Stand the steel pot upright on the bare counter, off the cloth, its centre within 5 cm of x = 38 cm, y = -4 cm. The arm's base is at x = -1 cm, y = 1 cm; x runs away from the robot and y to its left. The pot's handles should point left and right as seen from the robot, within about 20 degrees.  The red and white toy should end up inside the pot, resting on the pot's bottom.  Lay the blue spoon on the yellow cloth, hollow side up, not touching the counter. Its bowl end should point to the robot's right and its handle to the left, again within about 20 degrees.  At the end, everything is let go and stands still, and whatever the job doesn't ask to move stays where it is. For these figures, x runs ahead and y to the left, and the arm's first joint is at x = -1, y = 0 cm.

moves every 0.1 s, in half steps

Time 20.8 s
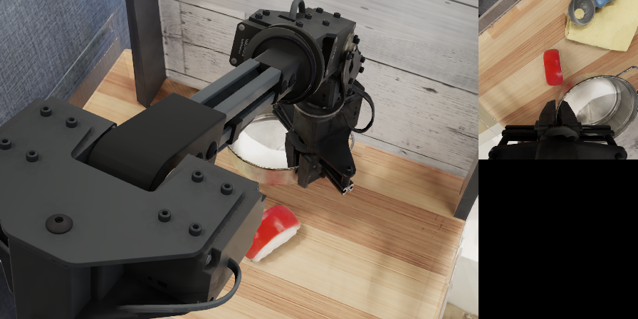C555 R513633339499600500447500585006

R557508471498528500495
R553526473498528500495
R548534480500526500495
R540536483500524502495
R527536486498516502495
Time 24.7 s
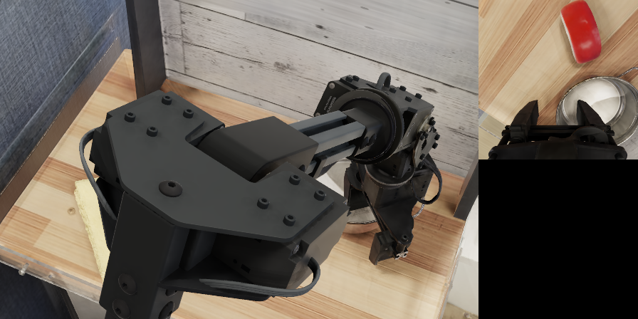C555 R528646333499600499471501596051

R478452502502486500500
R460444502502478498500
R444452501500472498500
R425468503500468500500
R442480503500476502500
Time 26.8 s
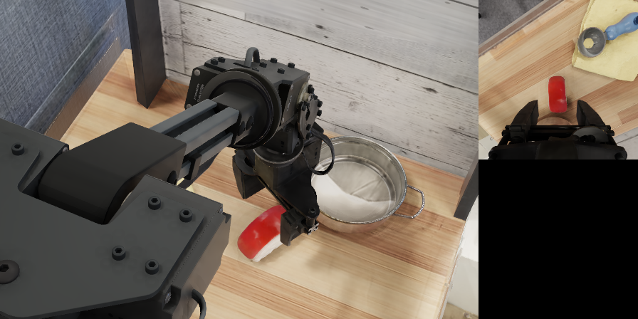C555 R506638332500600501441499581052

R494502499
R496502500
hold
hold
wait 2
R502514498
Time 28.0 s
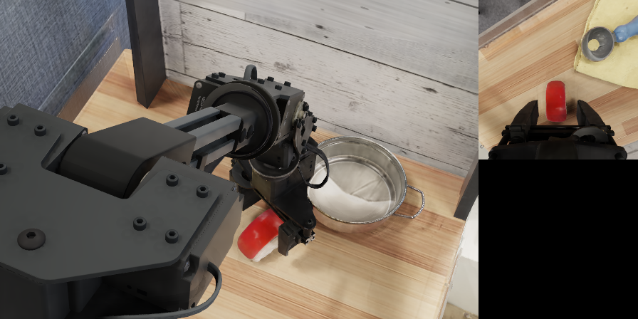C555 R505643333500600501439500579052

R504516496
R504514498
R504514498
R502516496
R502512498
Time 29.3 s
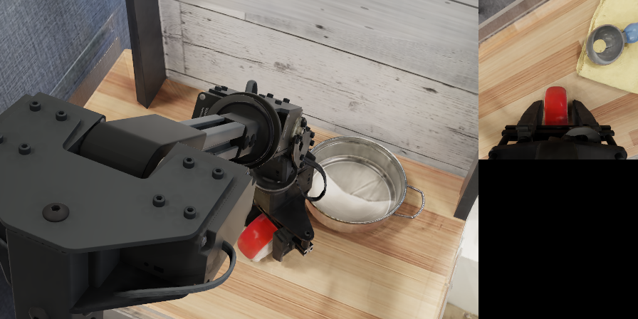C555 R505647333500600500438500579033

R502500500500502500480
R502500498500502500494
R500500500500500500495
R500500500500500500495
R500480500500502500505
R500462500
R500444500
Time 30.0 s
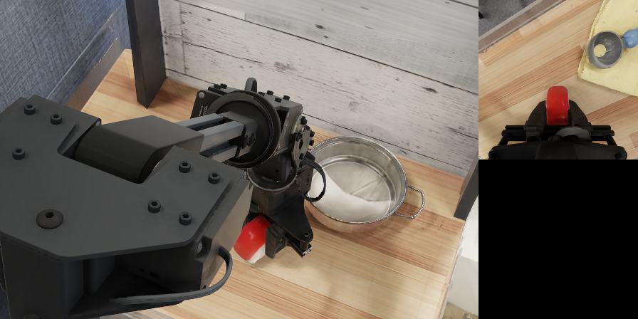C555 R504645331499600497438502579025

R502428504
R503448506
R505474510506500499500
R502488504
R502490504
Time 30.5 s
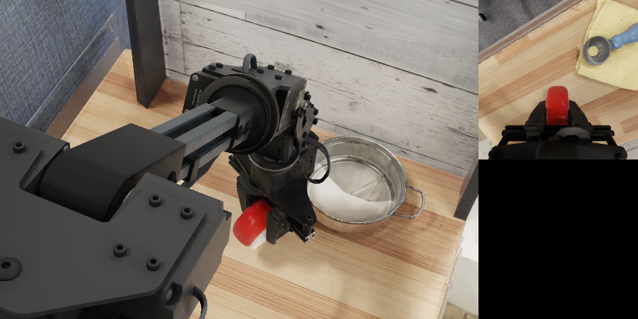C555 R505639331499600498439501579025

R502490504
R502490504
R502492504
R502494502
hold
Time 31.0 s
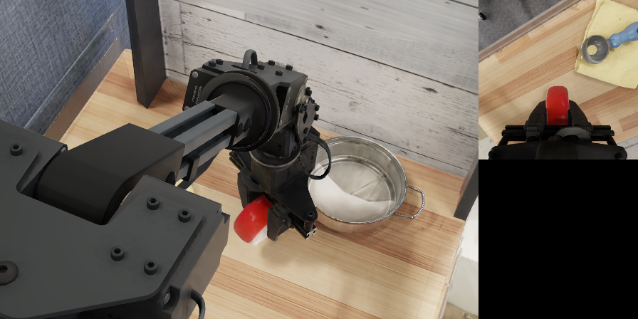C555 R505638331499600498439501579025

hold
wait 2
R508486505
R517472510
R540474524
R557484533
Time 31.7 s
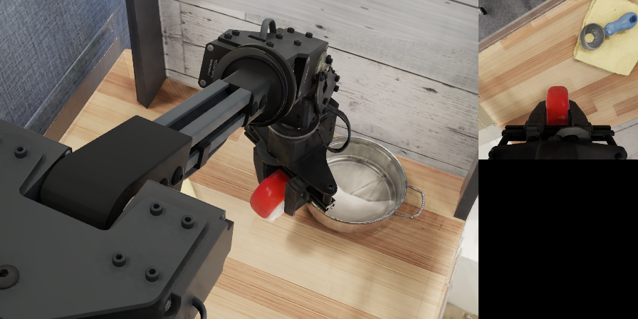C555 R510631335500600500437500578025

R546494524
R544514520
R552518529
R556518529
R539540517
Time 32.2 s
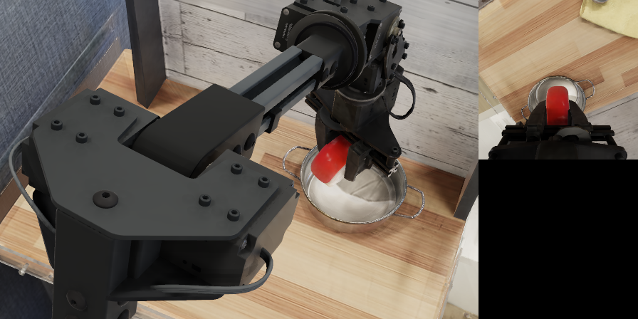C555 R522632342500600500438500578025

R521554510
R512550505
R506542505
R504536502
R500534500
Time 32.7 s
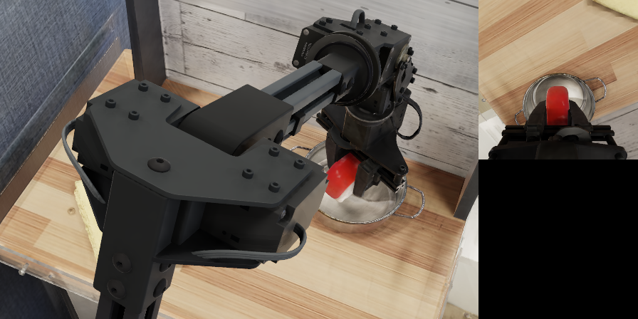C555 R524641344500600499438501578025

R498532500
R500522498
R498520498
R498524498
R498526498
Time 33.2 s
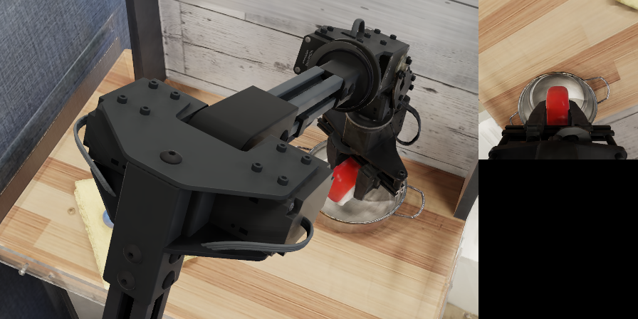C555 R525643344500600500438500578025

R498528498
R498524498
R498516496
R496514496
R496512498
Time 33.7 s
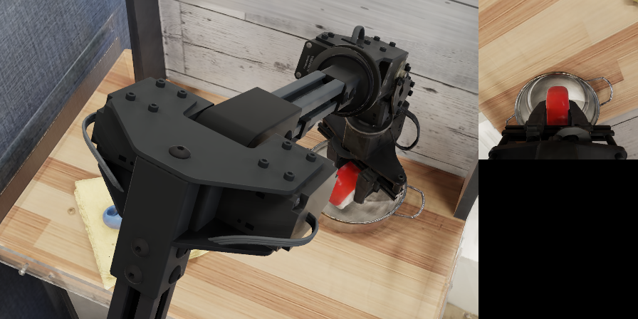C555 R525645345501600500438500578025

R496510498
R496512496
R496512496
R496510496
R498506496
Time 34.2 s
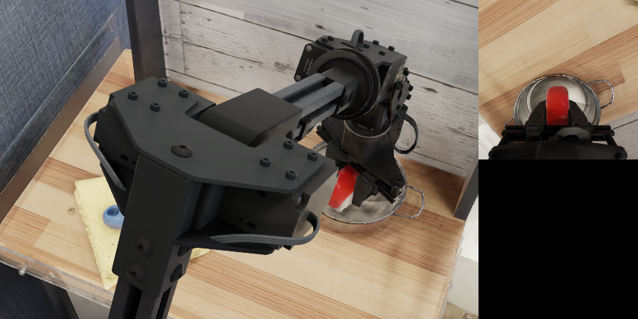C555 R525646345500600500438500579025

hold
hold
hold
R500500500500500500514
R500500500500500500514
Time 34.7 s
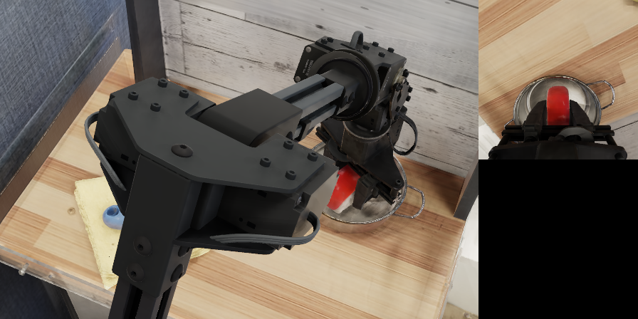C555 R525647344500600500438500579033

R500500500500500500509
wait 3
R500484500
R500468500
R500442500
R502424500
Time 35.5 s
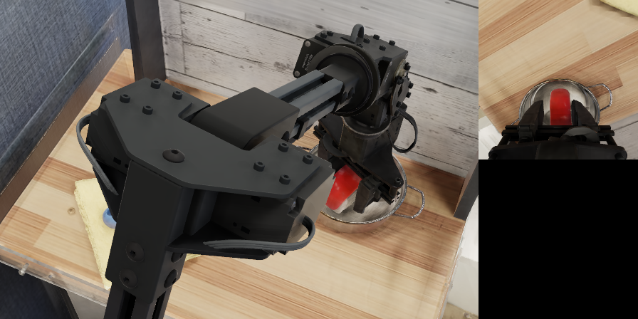C555 R524643342498600497438501579038

R495406488
R492394477
R489402471504500496500
R489420469
R494452481
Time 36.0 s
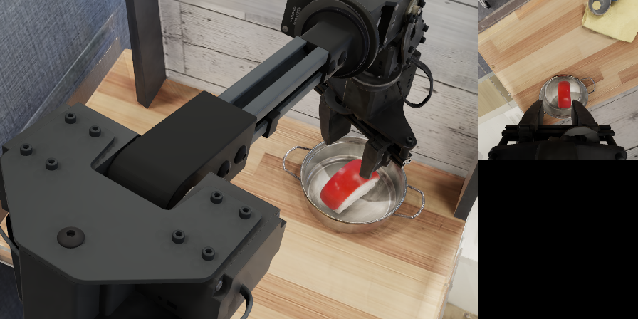C555 R522622338500600500439500579038

R499478490
R499492494
R498494496
R498494496
R498494496
R500496498
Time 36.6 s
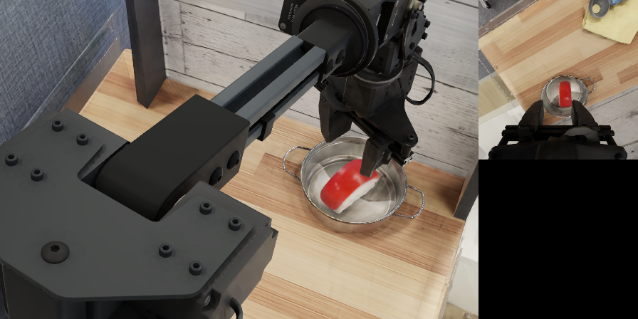C555 R522621337500600500439500579038

hold
hold
hold
hold
hold
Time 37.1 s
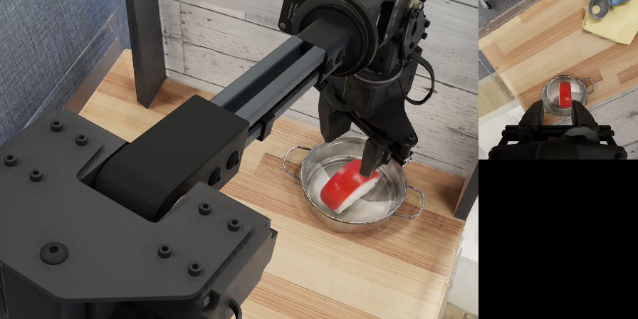C555 R522621337499600500439500579038

hold
hold
hold
hold
hold
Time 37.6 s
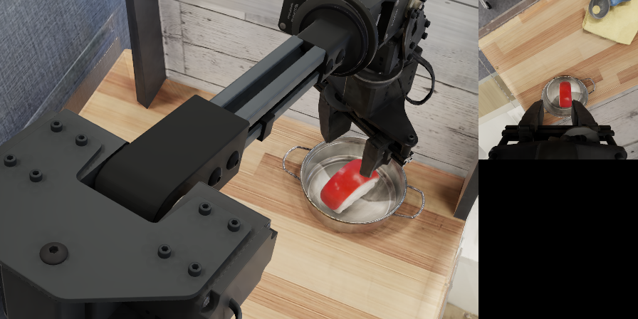C555 R522621337499600500439500579038

hold
hold
hold
hold
hold
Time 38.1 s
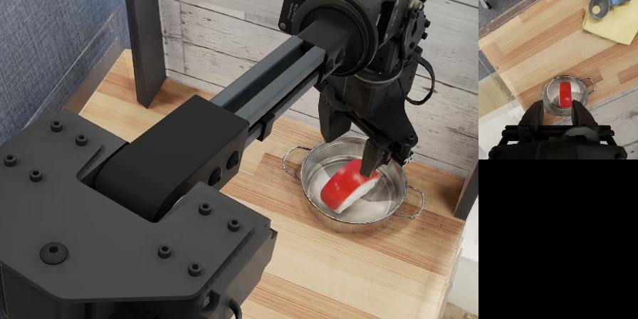C555 R522621337499600500439500579038

done
